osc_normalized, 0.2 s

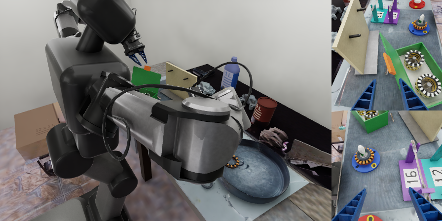R 297 -176 125, 6 73 -68, 99 -11 -3, 68. L 341 304 181, 17 -79 -59, -99 -16 -6, 35. Camera -111 -650 659, 42 67 -62, 84 -54 0

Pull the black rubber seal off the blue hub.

[-0.137, 0.321, -0.066, 0.089, -0.006, 0.180, -0.24, 0.001, 0.004, -0.001, 0.000, 0.000, 0.000, 0.29]
